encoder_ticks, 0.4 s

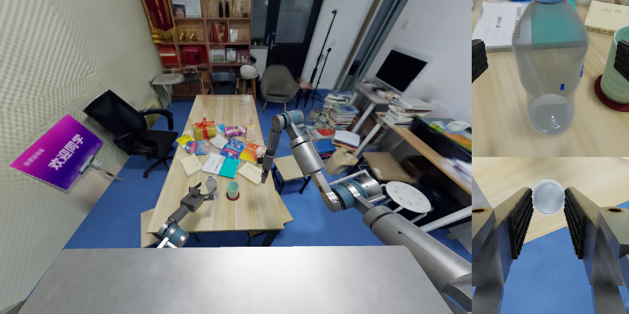R joints 158 -95 -112 -47 20 112 -46, 519 -157 283, 1 0 -100, 92 -39 1, 25. L joints -72 -99 116 -92 30 18 -15, 552 159 167, 83 -32 -45, -36 -93 -1, 92. Torso joints 186. Base. Camera 51 0 947, 69 -1 -72, -1 -100 0
3843,966,770,1513,2276,3322,1525,25,1224,922,3370,999,2387,2251,1876,92,186,0,0,2048

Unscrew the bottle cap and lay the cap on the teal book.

3843,966,770,1513,2276,3322,1525,0,1307,994,3431,824,2402,2339,1839,93,186,0,0,2048
